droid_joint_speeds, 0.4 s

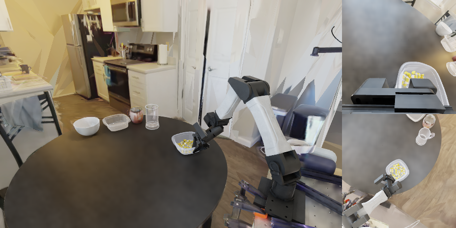R joints -36 134 72 -10 -47 -96, 414 -185 32, 60 47 -65, 79 -49 38, 14. Camera 52 578 625, 51 -76 -41, -83 -56 0

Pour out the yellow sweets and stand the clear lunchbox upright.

[0.00, -0.21, 0.02, -0.23, -0.01, 0.00, 1.00]
